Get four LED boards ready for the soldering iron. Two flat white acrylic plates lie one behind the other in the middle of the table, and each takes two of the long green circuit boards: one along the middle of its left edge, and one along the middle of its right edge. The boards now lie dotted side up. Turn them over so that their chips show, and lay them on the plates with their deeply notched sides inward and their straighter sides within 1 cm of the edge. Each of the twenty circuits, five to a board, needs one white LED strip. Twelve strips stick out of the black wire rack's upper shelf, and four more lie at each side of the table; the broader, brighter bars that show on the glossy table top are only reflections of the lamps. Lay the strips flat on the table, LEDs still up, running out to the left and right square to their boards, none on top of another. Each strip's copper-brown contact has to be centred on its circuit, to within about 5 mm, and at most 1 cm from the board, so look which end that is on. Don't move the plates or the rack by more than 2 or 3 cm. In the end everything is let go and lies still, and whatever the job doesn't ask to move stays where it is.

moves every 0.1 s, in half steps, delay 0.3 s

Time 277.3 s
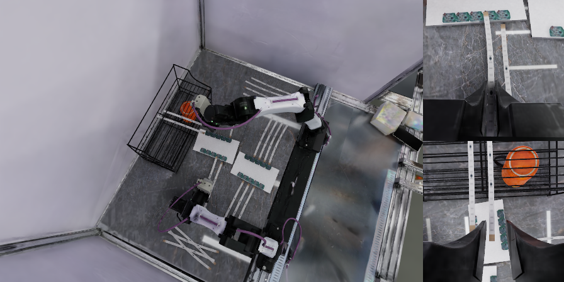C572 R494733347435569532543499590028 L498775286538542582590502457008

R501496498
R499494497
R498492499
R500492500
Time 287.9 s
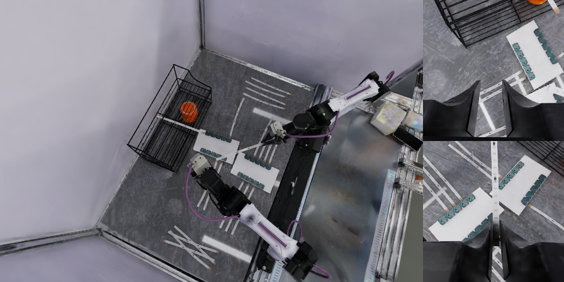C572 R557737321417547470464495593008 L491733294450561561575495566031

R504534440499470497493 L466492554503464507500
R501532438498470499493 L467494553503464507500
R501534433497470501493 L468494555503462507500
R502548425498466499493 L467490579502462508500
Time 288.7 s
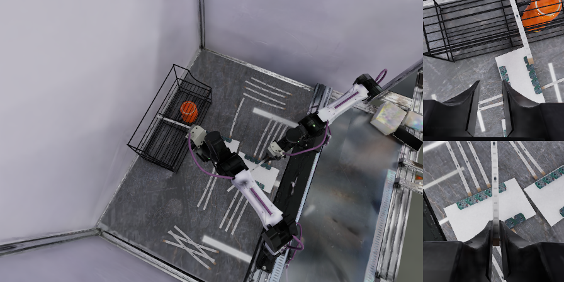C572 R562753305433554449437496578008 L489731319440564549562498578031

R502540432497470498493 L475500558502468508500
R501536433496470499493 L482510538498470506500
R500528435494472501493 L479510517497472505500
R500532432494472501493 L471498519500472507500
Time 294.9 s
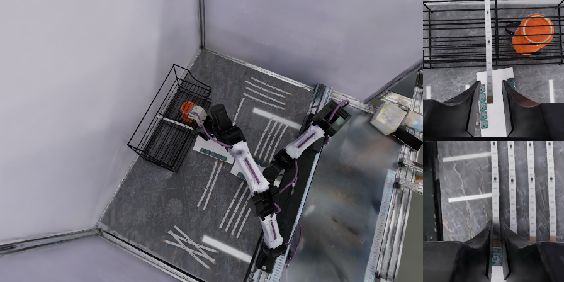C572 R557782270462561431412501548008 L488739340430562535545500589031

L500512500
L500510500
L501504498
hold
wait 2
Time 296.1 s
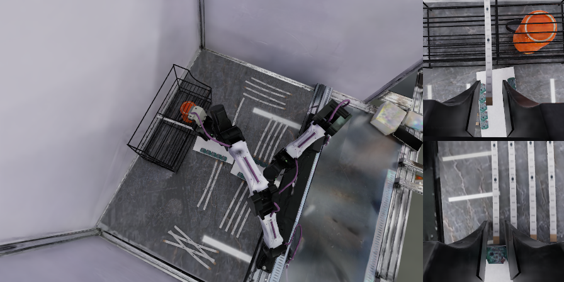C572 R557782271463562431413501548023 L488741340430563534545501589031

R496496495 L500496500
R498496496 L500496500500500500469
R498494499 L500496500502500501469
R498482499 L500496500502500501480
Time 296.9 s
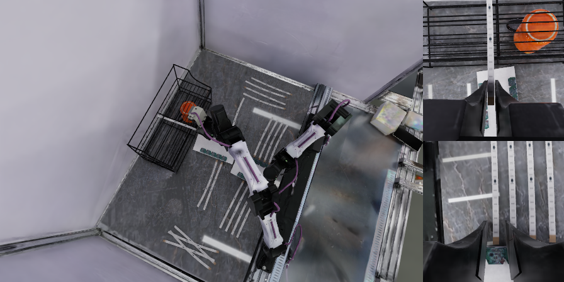C572 R557781271462561430412501548024 L488741339430563534545502589008

R514476594505530489500 L508480496506500506492
R518504610508534484500 L512474493506500509492
R521516613511536481505 L525464481507500514492
R520512610509536482505 L540458469508500520492
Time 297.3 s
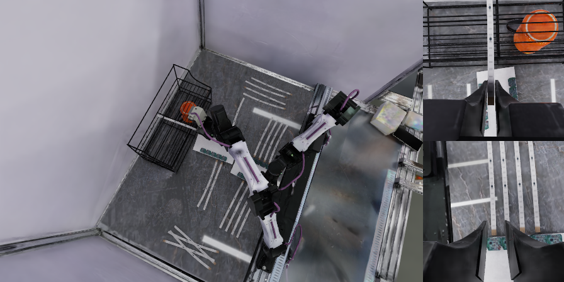C572 R557769275457557430415499552024 L488741339430562534545501589008

R518504606508536484500 L552448462512500525492
R521504605506536484500 L559442458514500526492
R523508607507534483500 L557438458520500528492
R524512608508534481500 L553436453522498529492
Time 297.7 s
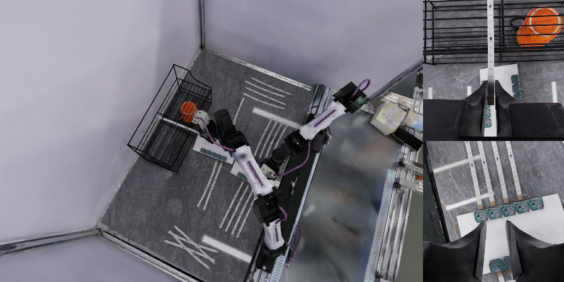C572 R559767290448560439424502565028 L491741334427559535545503589008

R520518578508526484500 L531442472522496524492
R523518578508526481505 L530442477520498523492
R526520583508526481505 L534448475522500522492
R529516601508532481500 L548462457517502521492
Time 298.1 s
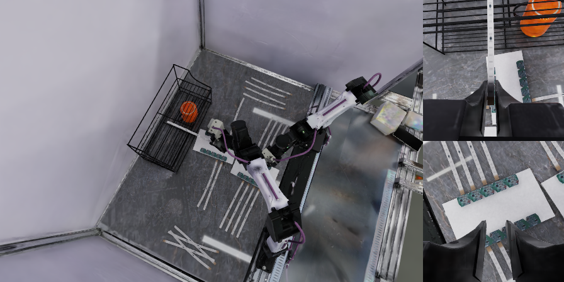C572 R560763304440561448436503577028 L503739325423552537546505588008

R530510607507534483500 L552456458517506521492
R532512603506532480500 L548448467518508519492
R533516602506532477500 L543452471517510518492
R532526572506522477500 L527464485513506513492
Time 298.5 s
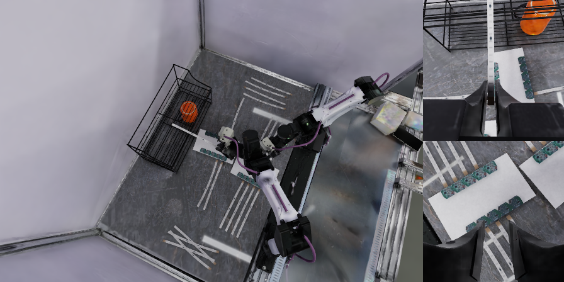C572 R562761316435562457447503585033 L509736318420544541548504588008

R534524568506520477505 L526474486509512511492
R534520571504520479505 L526476491508518510492
R533512592503526481500 L536484483506524509492
R531504593502526482500 L542480492506532506492
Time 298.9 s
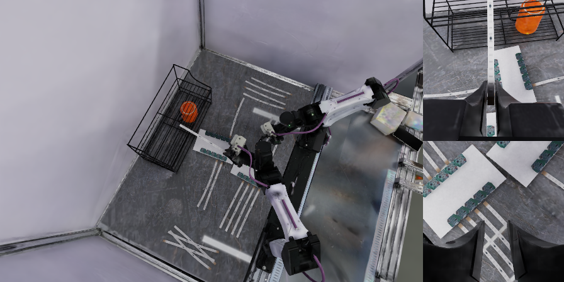C572 R563759330430564469462504593034 L516732312420536548552503585008

R533502587502522482500 L543478500507538504492
R531498583501520481500 L542482506503540502492
R526488580501520484500 L542490506502542501492
R522480579501518488500 L540492505502544501492
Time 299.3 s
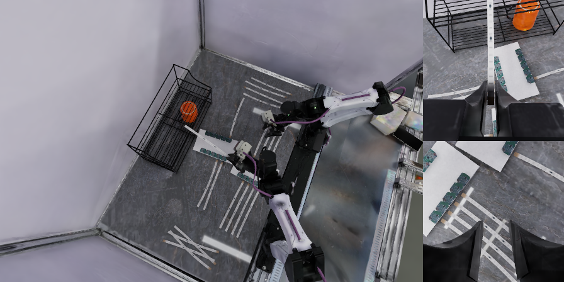C572 R566759345429568482480504598038 L520731307423534554559504581008

R522480579501518488500 L541494503502544501492
R522482579499518487507 L539494502502544501492
R522482579498518489507 L537492503502544501492
R518484577496518488505 L537494506502544501492
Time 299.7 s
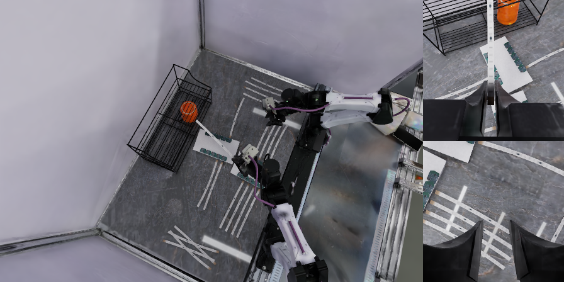C572 R569758360430571495496503600038 L526731305434534567572505569008

R514492548497510491500 L529496507500534500492
R513490549497510491500 L529502510500534500492
R511488555497512491500 L532510509498536499492
R514484577497518491500 L534518506496540499492
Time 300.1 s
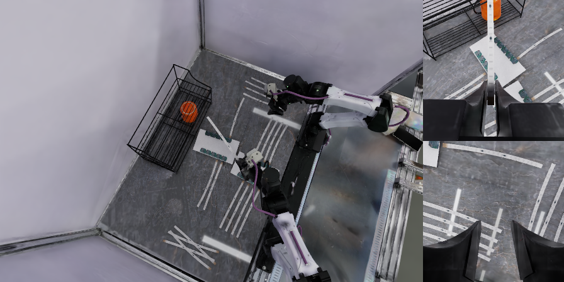C572 R572755375432573507513502599044 L530731303446534577583505555008

R514482587497522491500 L536518507497542501492
R515484582497520491500 L537518510497544501492
R515482582496520492500 L537524513498546499492
R513484574496518492505 L540532519498552499492
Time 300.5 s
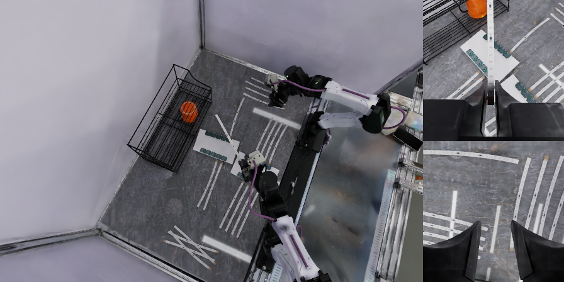C572 R574753385436575515524501597044 L533733303458536583590505543008

R512486568496518492505 L543542526498556499492
R507494541494508494500 L545556537496562499492
R504498519494504494500 L547568546494564498492
R505502503494500494500 L544574549496564499492
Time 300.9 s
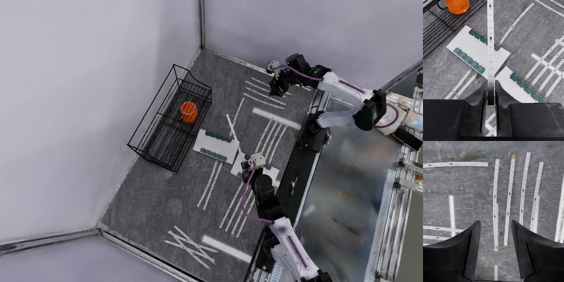C572 R576750399440576524538500593047 L537738303474540588596505526008

R503502499496498495500 L542572549498562499492
R502500501496498495500 L534550542503550499492
R502500501496498495500 L530548544504550501492
L528544548506550499492
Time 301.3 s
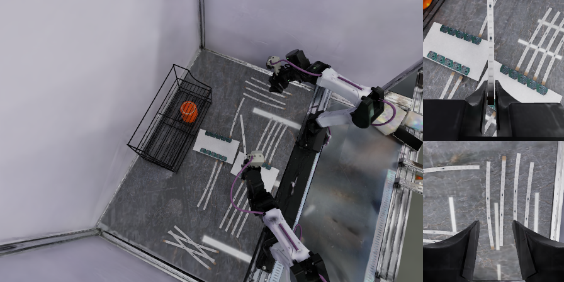C572 R577750402441577526541500591049 L542751307498547588600504501008

L522536546507544500492
R503504499 L517528550507542500492
L514508551512538501492
L510502553513536502492
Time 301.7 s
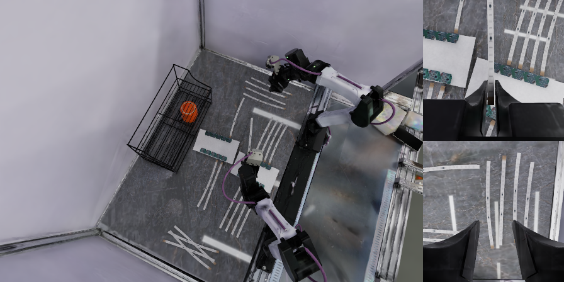C572 R577749403442578525540500592049 L546764310517552584598500480008

L512506544512532501492
L512506537510528499492
L509496530511522498492
L507492529509520497492
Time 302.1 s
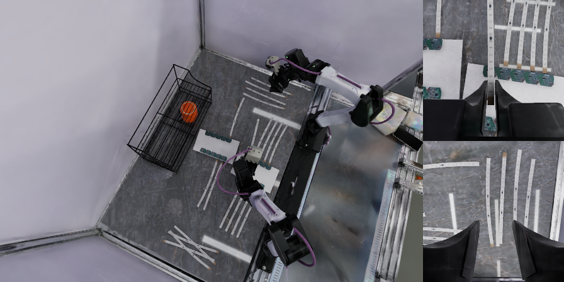C572 R577750403443579524540501592049 L548771314529554579594499466008

L507492529509518497492
L506496531508518496492
L508504524505518496492
L509506523503518495492
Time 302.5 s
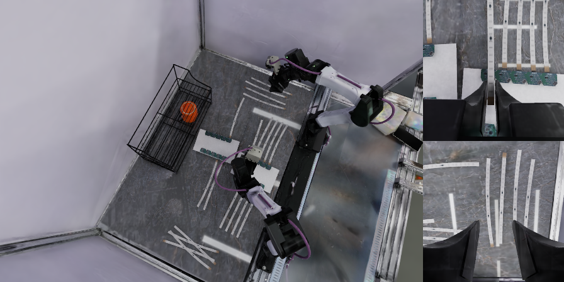C572 R577750403443579524540501592049 L549773316534553577591500460008

L508502520503516495492
L509496518504514493492
L509492516504512493492
L507490514504510493492
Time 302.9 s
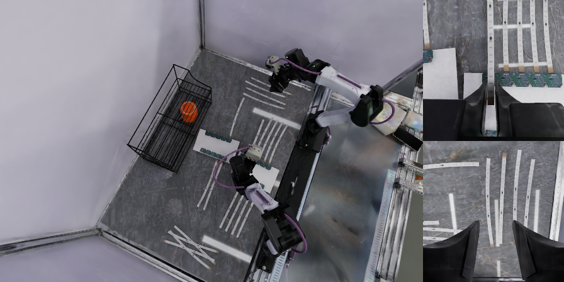C572 R577750403443579524540501592049 L549775318537554576590501455008

L507490514504510493492
L507492514504508493492
L505492511503508495492
L505496503501504496492
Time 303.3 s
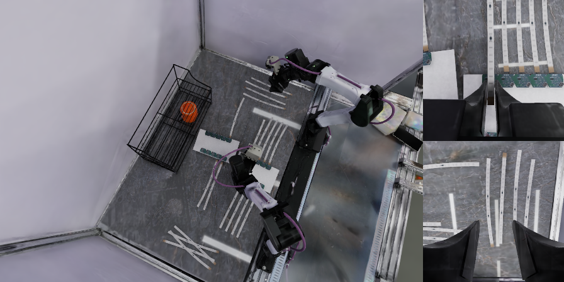C572 R577750403443579524540501592049 L549775318539553575589501454008

L502496501
hold
hold
hold
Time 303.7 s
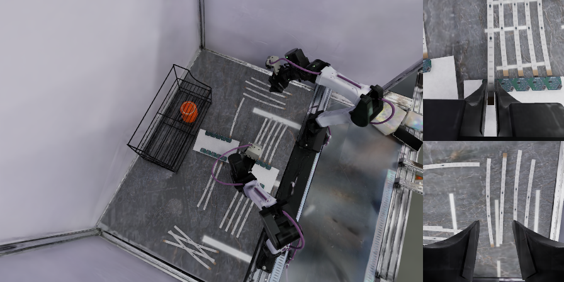C572 R577750402443579524540501592049 L550774320543551575587500451008

hold
R510516492497498493500 L504504512
R523532484496496488500 L509506523
R537556474493492478500 L516508537499498502492
R553580463488490471500 L519508547498494503492
R567598454484490463500 L525506556498494503492
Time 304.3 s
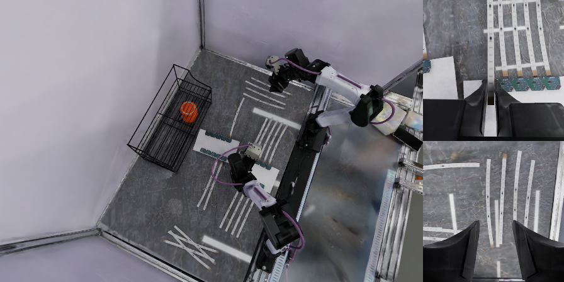C572 R577750403443579524540501592049 L550775320543551574587499450008

R574606451483490460500 L519506551499492504492
R574600454486490459500 L510508543499490504492
R571592456487490462500 L504510534499490504492
R561576463491492467500 L503506528501490503492
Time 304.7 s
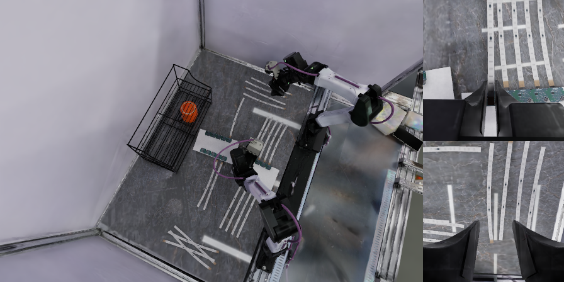C572 R581757399448584519536501593049 L553776326544552573586498449008

R553568468492492473477 L502506523502492504492
R545560472492494476477 L501504517502492504492
R540556476494494479483 L498506513504494505492
R535550480495496482500 L499506512502494504492
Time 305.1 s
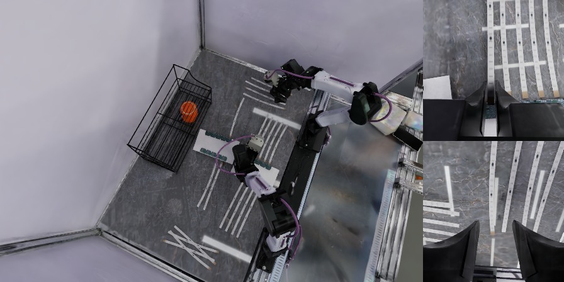C572 R587768395459590513532501595046 L554779329543554573587497451008

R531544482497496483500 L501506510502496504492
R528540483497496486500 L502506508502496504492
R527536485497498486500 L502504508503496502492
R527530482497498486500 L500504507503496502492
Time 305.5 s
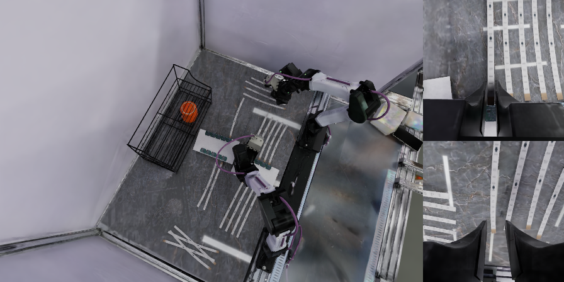C572 R590773393463593510530502595026 L554780330542554573587498451008

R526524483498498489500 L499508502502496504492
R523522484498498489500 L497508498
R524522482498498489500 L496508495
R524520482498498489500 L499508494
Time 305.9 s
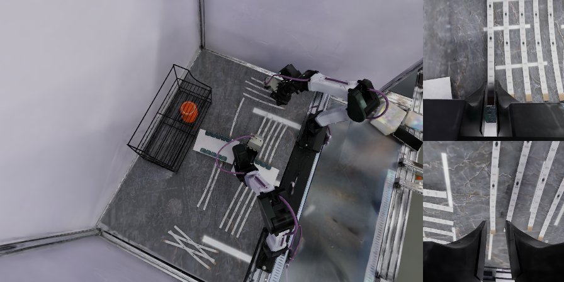C572 R591775393465593509529502596026 L554780330542553573587498451008

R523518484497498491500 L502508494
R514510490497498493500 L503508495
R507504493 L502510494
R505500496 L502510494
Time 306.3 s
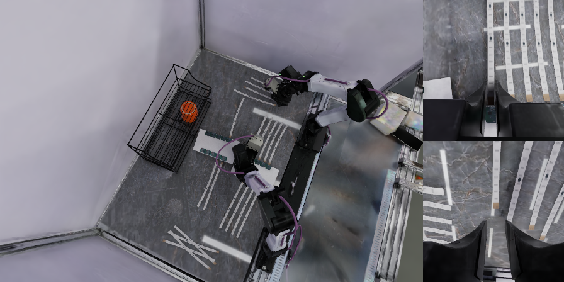C572 R593777392467594509530501596026 L554780330542553574587498451008

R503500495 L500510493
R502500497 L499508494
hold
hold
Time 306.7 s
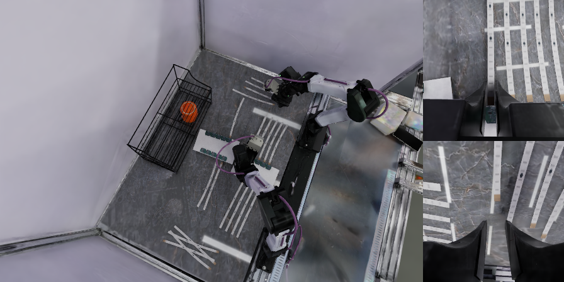C572 R594778392469595509529501596026 L554781330542553574588499452008

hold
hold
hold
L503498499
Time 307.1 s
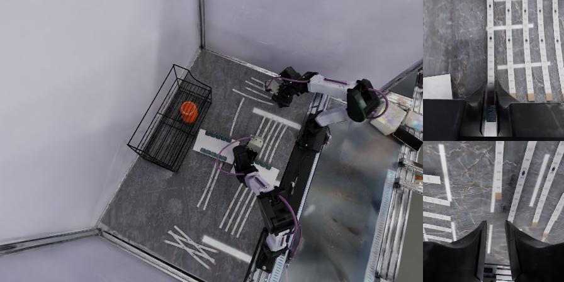C572 R594778391470595508529501596026 L553782330540554574588500453008

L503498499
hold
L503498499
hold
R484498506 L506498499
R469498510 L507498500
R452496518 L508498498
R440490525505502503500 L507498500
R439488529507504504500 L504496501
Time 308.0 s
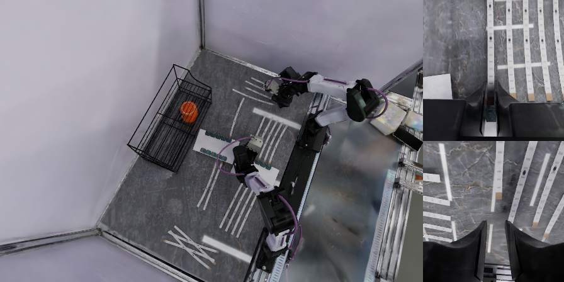C572 R594779391470595507528502596026 L553782330540554574588500453008

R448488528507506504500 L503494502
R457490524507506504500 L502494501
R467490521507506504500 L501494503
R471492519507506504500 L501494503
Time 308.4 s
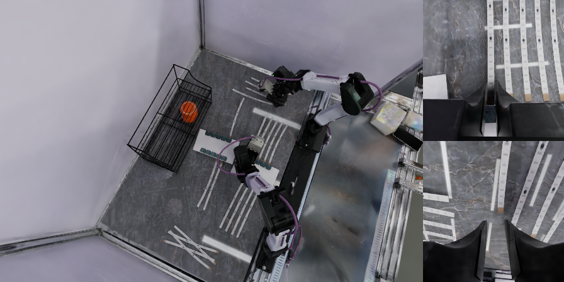C572 R588779393471596505526503597026 L554782329540554574588499453008

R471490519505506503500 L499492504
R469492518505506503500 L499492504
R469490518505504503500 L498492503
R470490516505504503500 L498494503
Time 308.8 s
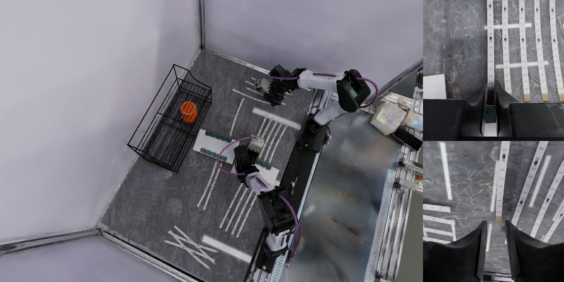C572 R584779394471596505526503596026 L555782329540554574588498453008

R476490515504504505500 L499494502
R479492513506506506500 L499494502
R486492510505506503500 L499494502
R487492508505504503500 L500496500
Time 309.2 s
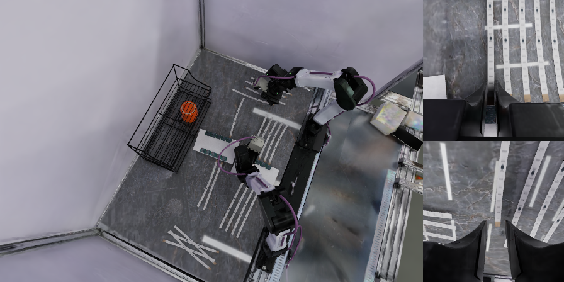C572 R581779395471596505526503596026 L555782329540554574588499453008

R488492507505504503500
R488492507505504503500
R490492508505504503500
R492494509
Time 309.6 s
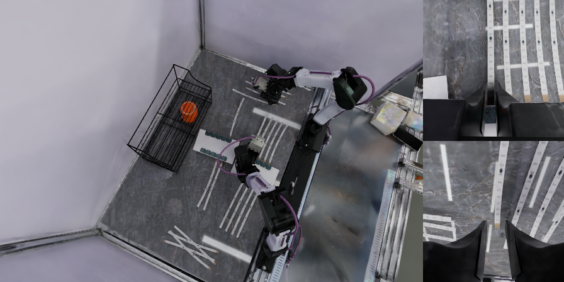C572 R581779396471595506527503596026 L555782330540554574588500453008

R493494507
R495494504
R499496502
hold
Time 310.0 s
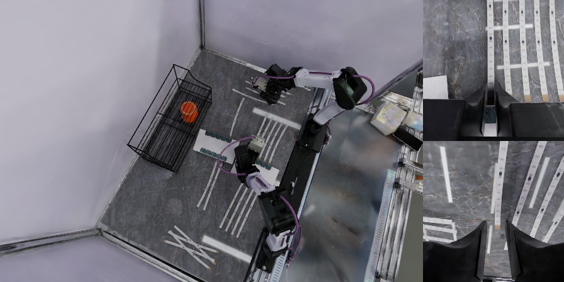C572 R580779396470595507528502596026 L555782329540554574588500453008

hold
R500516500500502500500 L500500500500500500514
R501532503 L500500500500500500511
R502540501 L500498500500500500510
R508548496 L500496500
